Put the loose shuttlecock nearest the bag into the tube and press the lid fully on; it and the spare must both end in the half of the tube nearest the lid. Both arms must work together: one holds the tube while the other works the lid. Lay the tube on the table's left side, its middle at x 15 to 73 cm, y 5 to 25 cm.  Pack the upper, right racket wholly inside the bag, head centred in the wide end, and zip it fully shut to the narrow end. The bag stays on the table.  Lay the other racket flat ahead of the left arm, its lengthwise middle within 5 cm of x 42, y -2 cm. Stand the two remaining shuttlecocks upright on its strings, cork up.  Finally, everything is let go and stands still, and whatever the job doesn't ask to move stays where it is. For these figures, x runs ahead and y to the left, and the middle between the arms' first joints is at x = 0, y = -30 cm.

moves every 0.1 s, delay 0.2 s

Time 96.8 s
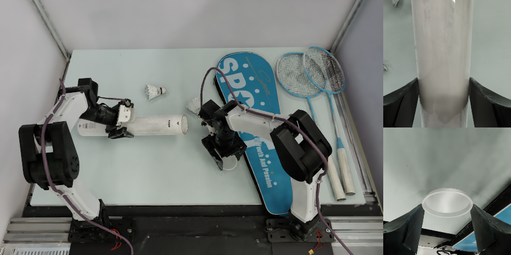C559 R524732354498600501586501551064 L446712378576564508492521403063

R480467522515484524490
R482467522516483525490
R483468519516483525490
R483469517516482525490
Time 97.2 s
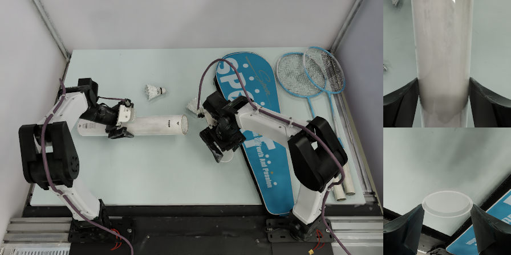C559 R520723358481598510579509561064 L446712378576564508492521403063

R482468517517482525490
R482466517518482526490
R481465517518482526490
R481463517519481527490
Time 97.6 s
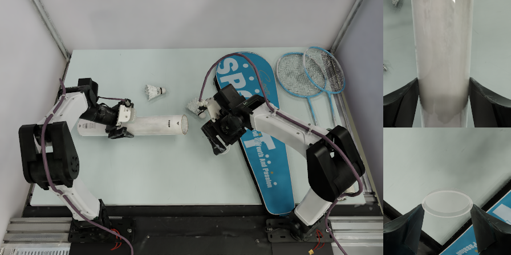C559 R517715362461590517567516572064 L446712378576564508492521403063

R481462517519481527490
R481463516519480527490
R481462515520480527490
R480462512521480527490
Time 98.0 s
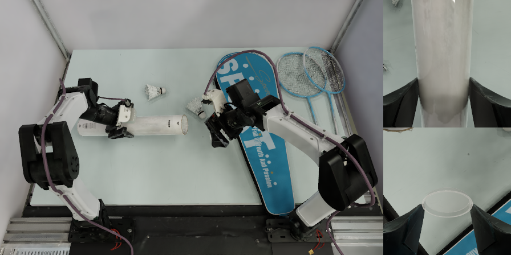C559 R514707365441578521554519582064 L446712378576564508492521403063

R480462509521480527490
R481462506522480528490
R482462505522480528490
R483464503522481528490
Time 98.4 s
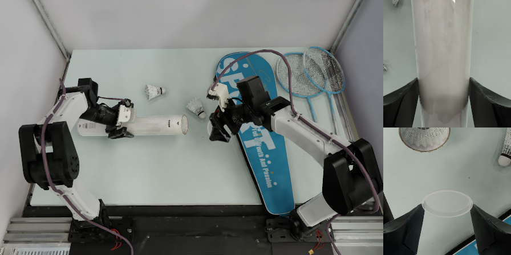C559 R511701368424561520539518590064 L446712378576564508492521403063

R482465503523481527490
R480472504520484523490
R480478505518487518490
R482485506515490514490
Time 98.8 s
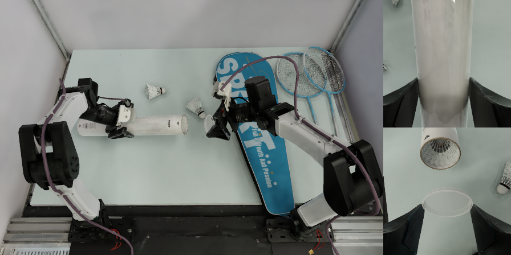C559 R508697369411542516523514596064 L446712378576564508492521403063

R487495502510493509490
R491501498507495507490
R493501494505495506490
R493502493504496505490
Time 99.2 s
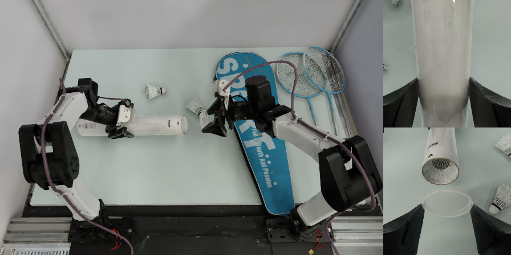C559 R504695372406531514517506598064 L446712378576564508492521403063

R494503494504496505490
R494503494503496504490
R496501495503497504490
R497499496503497504490
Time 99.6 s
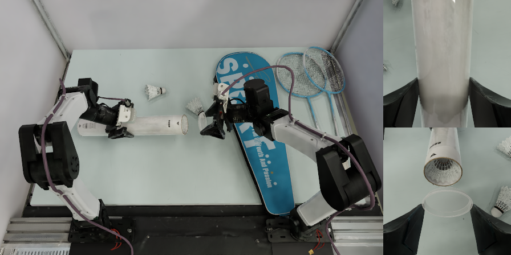C559 R503697371406530513515505599064 L446712378576564508492521403063

R498497496503497504490
R498497496503497503490
R498497496503497503490
R498497496503497503490
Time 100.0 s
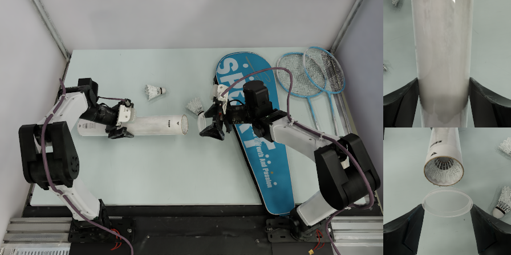C559 R502697370405529513515505599064 L446712378576564508492521403063

R498497496503497503490
R498496497503498503490
R499495499502499502490
R499496499
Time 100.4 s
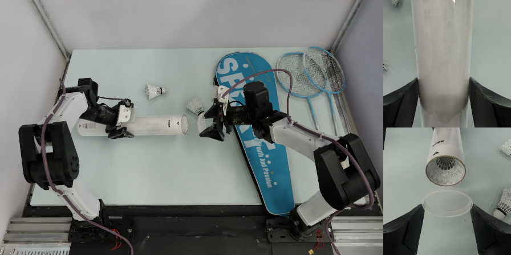C559 R502698370405528512514504599064 L446712378576564508492521403063

R500497500
R500498500
hold
hold
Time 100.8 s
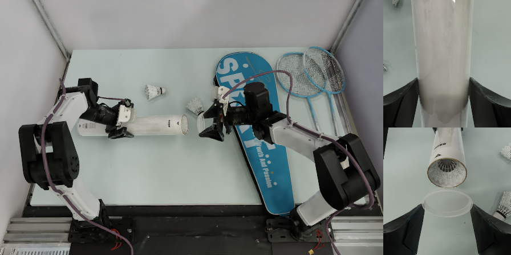C559 R502697369404526512513503599064 L446712378576564508492521403063

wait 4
R498499501
R495499502
R488501505
R483502508
R481503511
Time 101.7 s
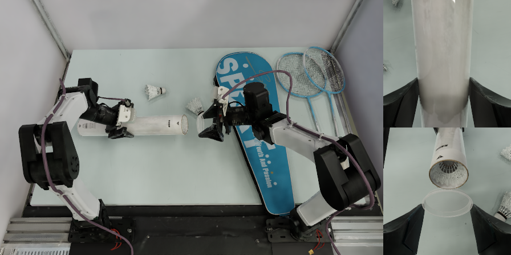C559 R501697369404526511512503599064 L446712378576564508492521403063

R482505514
R486504514501503500490
R488503514502503500490
R489502514502503501490
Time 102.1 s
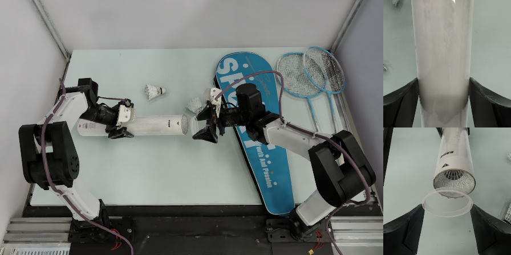C559 R496698368404526509510504599064 L446712378576564508492521403063

R488502513502503500490
R490502513502503500490
R491503511502503500490
R492503510502503500490
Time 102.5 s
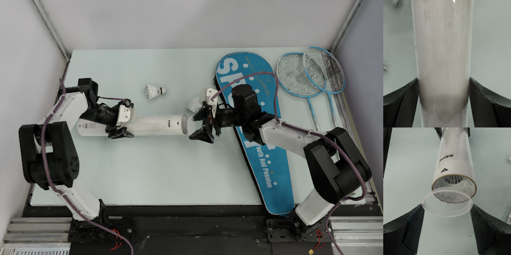C559 R493699368404526509510504599064 L446712378576564508492521403063

R494503510502503500490
R495504509
R497505510
R498505510
